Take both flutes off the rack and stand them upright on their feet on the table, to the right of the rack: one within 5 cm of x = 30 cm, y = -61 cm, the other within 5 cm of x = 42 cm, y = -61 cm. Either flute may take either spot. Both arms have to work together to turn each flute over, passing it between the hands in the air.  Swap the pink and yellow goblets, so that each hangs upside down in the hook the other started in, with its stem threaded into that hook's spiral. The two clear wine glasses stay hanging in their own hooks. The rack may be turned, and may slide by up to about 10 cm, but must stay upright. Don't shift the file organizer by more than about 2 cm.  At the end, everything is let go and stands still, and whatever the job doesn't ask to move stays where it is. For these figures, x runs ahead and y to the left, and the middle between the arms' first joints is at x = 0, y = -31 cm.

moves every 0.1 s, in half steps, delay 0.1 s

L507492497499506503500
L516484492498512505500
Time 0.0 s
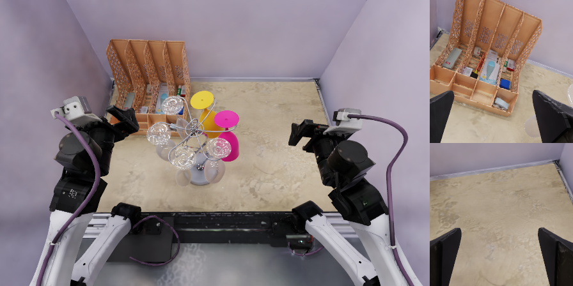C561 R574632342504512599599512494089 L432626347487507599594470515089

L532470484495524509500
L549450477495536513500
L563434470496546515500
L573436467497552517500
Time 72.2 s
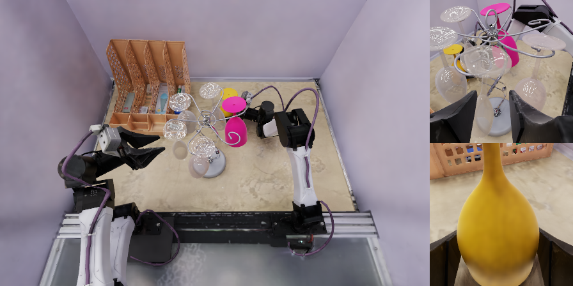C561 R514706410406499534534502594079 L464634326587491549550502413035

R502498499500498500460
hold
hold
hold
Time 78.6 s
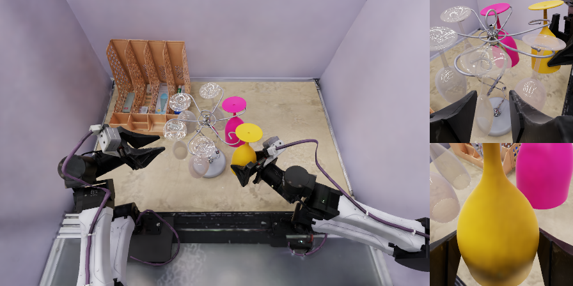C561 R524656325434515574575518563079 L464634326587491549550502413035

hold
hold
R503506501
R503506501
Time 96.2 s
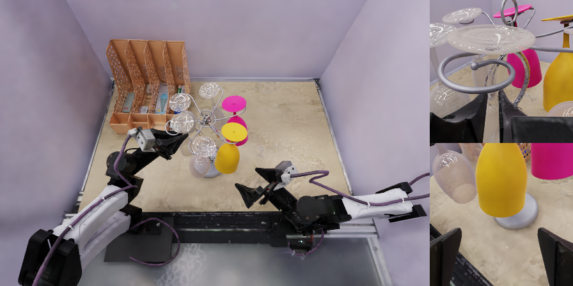C561 R528659311434507575574522563088 L480646342579472554558506419011

L514502491496490500490
L506502484496490500490
L501502479494490501490
L492510479492490502490
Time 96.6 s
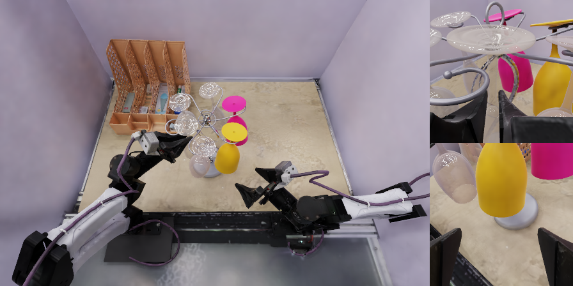C561 R528659311434507575574522563088 L483644338579470554558505418011

L489520481487490506490
L485526483486490509490
L483532484485492510490
L480532485485492511490
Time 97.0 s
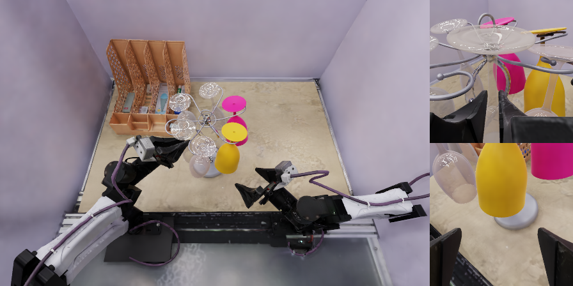C561 R528659311434507575574522563088 L482642333577469556559503419011

L476532487484492512490
L472530489485492514490
L470526488485492514490
L463520496486492513490
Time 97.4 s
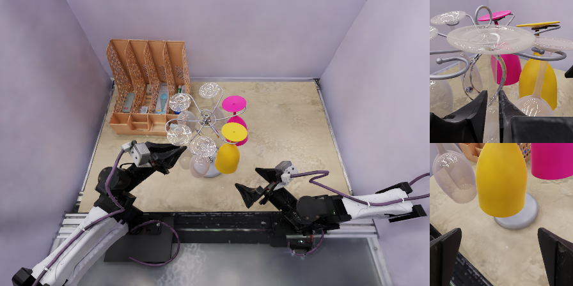C561 R528659311434507575574522563088 L478643329577473558560501420011

L461514497487494515490
L472510498490498511490
L479504492492502511490
L484502490493504508490
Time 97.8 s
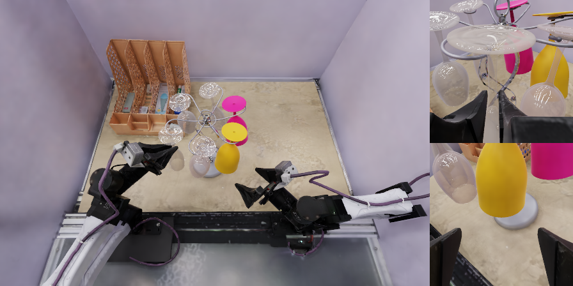C561 R528659311434507575574522563088 L472645329575480563565501424011

L480496492493502508490
L481490489496502506490
L485490487495504504490
L484492485495504504490
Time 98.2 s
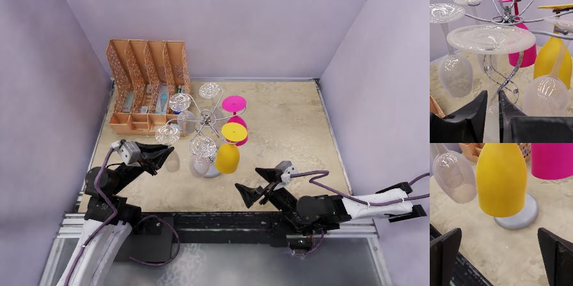C561 R528659311434507575574522563088 L469646329575484565566502425011

L486492485495502504490
L489492485495504504490
L496490487
L499494489
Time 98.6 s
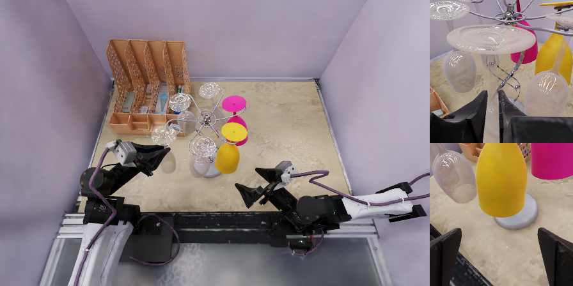C561 R528659311434507575574522563088 L466646329575486565566502425011

L502494490
L501494493
L500490496
L498490496
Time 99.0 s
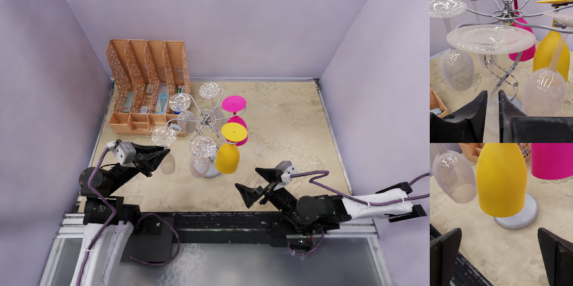C561 R528659311434507575574522563088 L466646328576487564564501423011

L498490496
L499496498
hold
hold
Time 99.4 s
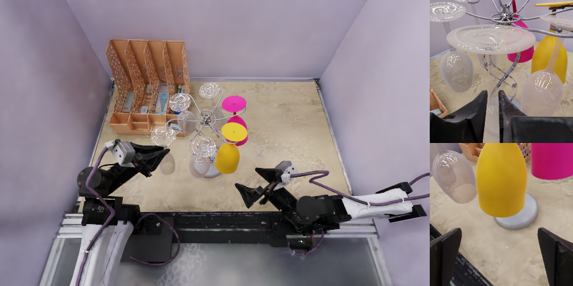C561 R528659311434507575574522563088 L466645327576487564564501423011

hold
hold
hold
R500492500505498496500 L482488495500496504490
R500484500511496490500 L463476493497494508490
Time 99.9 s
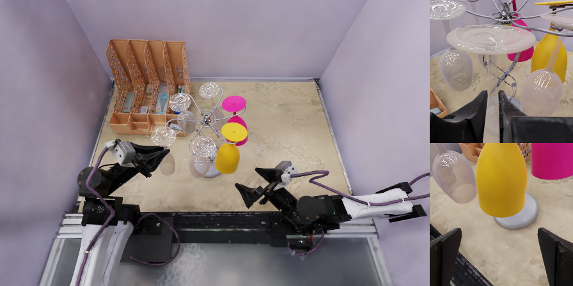C561 R528659311434507575574522563088 L466645327576488564564501424011

R500468500521494483500 L455466490493496508490
R498454501530490475500 L464466486487504506490
R498446501535488468500 L480476481477514502490
R496442500540486463500 L483482484471516500490
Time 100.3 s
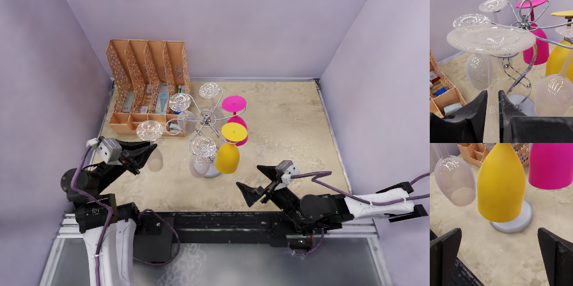C561 R528654311433505574574512566088 L457637327570490571571505430011

R493444499544486461500 L500478491462520489490
R492448497546486458500 L518472496456524481490
R492450497548486457500 L532470502447526472490
R492446497547486460500 L533472509441522470490
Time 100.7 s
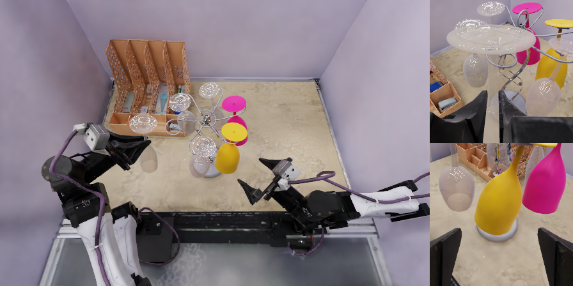C561 R528645312430502572571489569088 L456629327574497567567494426011

R490446494547484460500 L532474511440518471490
R488446493547484460500 L531476514438514472490
R484448490547482460500 L533476513439512474490
R484450490547482460500 L535476512437510475490
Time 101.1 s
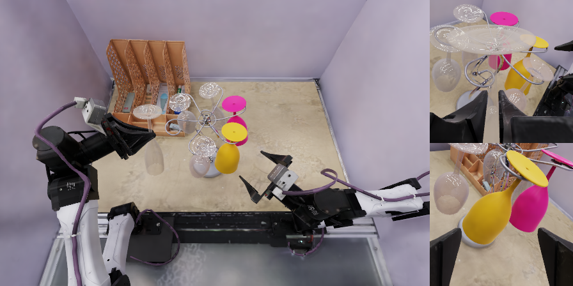C561 R527637312427500568563463568088 L462621327582502557555469423011

R483450488548482462500 L538476511437510475490
R482450486549482463500 L540474510437510475490
R480450485551484462500 L543476511438510477490
R477450484551484462500 L545476512438508477490
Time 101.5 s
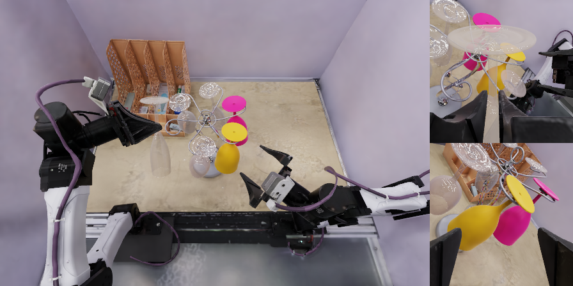C561 R525629311423499563551440562088 L468614328586507550545444430011

R477450484549484463500 L550476512438508477490
R477450484550484465500 L553476510438508477490
R476450483550484465500 L557478513440508476490
R475452481551482467500 L559476512442506477490
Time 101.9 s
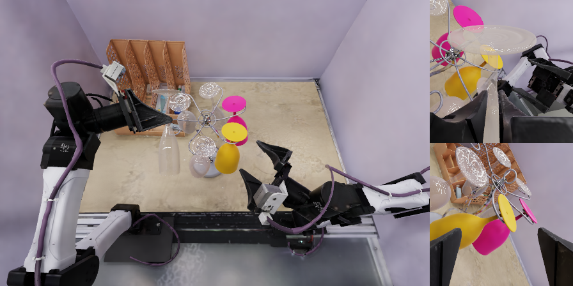C561 R523622310419499559537421549088 L475609331590511541534422447011

R472452478551482467500 L564480514444506476490
R472454478551482467500 L568478516448506474490
R469456477549484468500 L571482519451504472490
R472460478546484471500 L569484518456504472490
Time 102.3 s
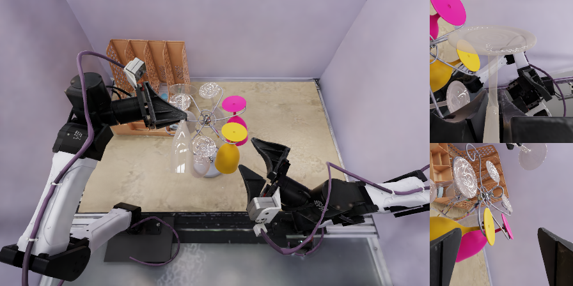C561 R519615308415499553521408532088 L485606331594512533522407470011

R477470480538486477500 L552488517466502476490
R481474483533488480500 L546500518471500481490
R484476485528490484500 L542514518473500484490
R484474485524490486500 L540518514475502485490
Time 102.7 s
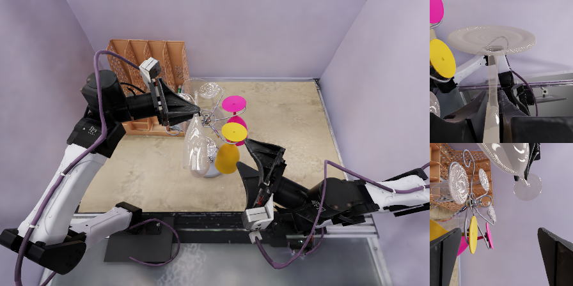C561 R516611306413501549508402516088 L493602332595507530512402485011

R484480485522490490500 L536522514479502488490
R487482486518492491500 L531520514482500491490
R492486488513492494500 L523518511488500493490
R493484490511494495500 L522518509488502494490
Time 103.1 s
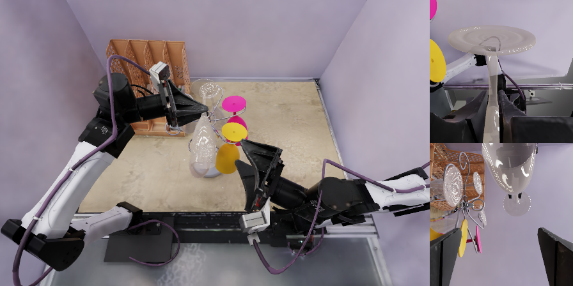C561 R515610305412502547502400507088 L497603333596504528506400495011

R492484488511494495500 L522522509488502494490
R490484489511494495500 L526524508488502493490
R490486489511494495500 L526526508488502494490
R494488492508494498500 L520524508491502495490
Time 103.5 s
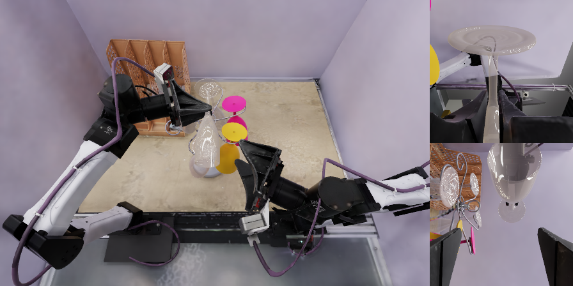C561 R514608304411502546499400503088 L500603333596503528503400499011

R497490493506494499500 L513520509
R497490493504494500500 L510520506
R495492494 L509522505
R496492495 L509524505
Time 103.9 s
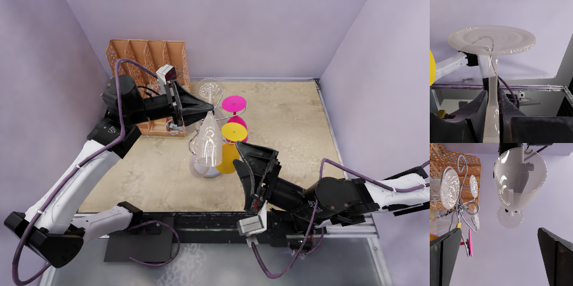C561 R513609303411503545497400501088 L501602334596501527501400501011

R498492496 L509522505
R499494498 L506512504
R499494498
hold
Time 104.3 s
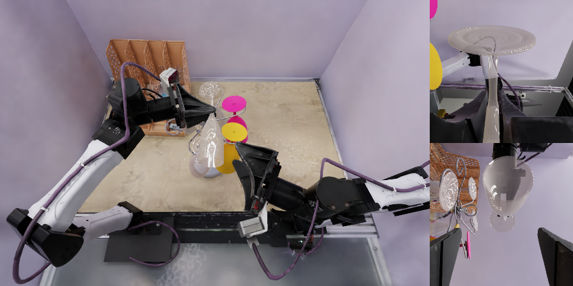C561 R512608303410503543497400500088 L502605334596502527502400503011

hold
hold
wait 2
R488496508
R476492516498502501500
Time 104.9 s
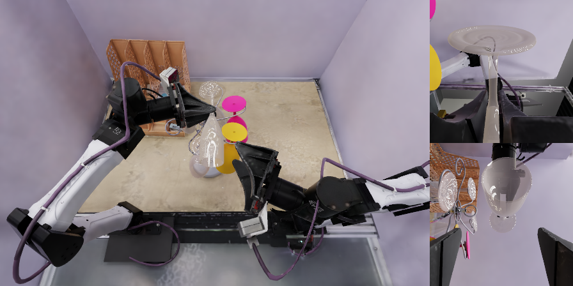C561 R512608303410503543497400500088 L502605335596502527501400502011

R459488522
R452486525
R455492517496498502500
R464492513495496504500
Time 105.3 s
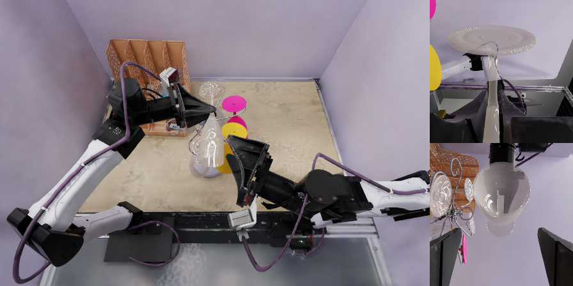C561 R507607307411504545495400500088 L502605335596502527501400502011

R473488508496496506500
R478482510496498511500
R478486510495498509500
R480490509497498508500
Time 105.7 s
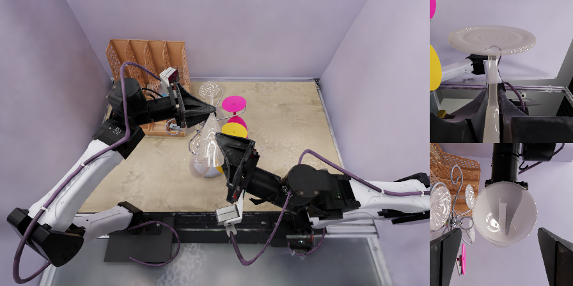C561 R502607308410505544494400500088 L502605335596502527501400502011

R483490510496498506500
R484488508497500508500
R484488508497500508500
R487490506496500506500
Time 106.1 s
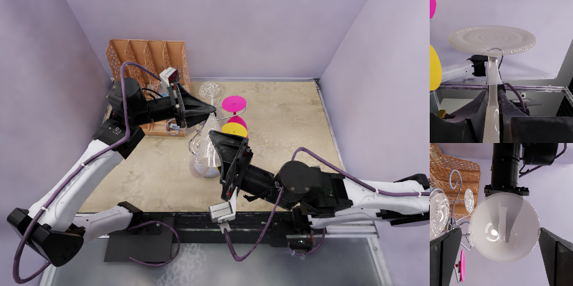C561 R499607309410505544494400500088 L502605335596502527501400502011

R495490507496500506500
R500488504496500506500
R502490504496500506500
R502492504496500506500
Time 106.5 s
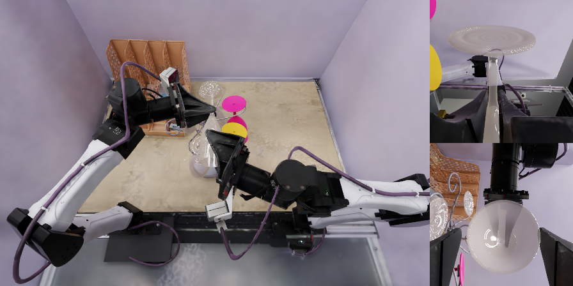C561 R497607310410505543494400500088 L502605335596502527501400502011

R502492504496502506500
R504492503496502506500
R503494501
R503496501
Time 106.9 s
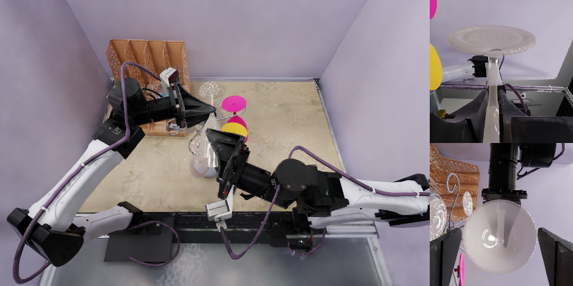C561 R497606310410504543496400501088 L502605335596502527501400503011

hold
hold
hold
hold
